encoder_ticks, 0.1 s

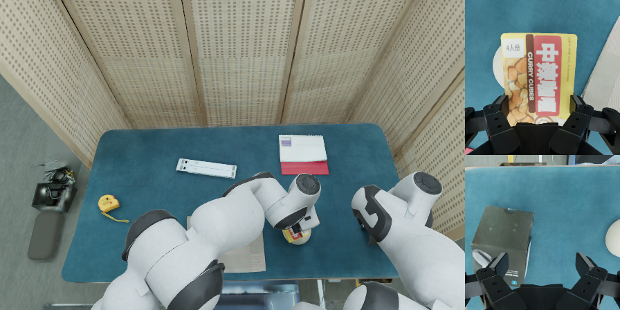R joints -25 -11 -9 -151 -3 140 102, 344 -487 183, 0 0 -100, -1 100 0, 85. L joints -41 23 -10 -118 6 140 58, 377 -208 113, 0 0 -100, -37 93 0, 70. Camera 50 -13 1170, 50 2 -87, 0 -100 -2
1758,1920,1946,330,2017,3638,3210,85,1584,2313,1933,708,2122,3647,2708,70

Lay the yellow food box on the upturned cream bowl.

1758,1920,1946,330,2017,3638,3210,85,1554,2364,1934,773,2134,3630,2673,30
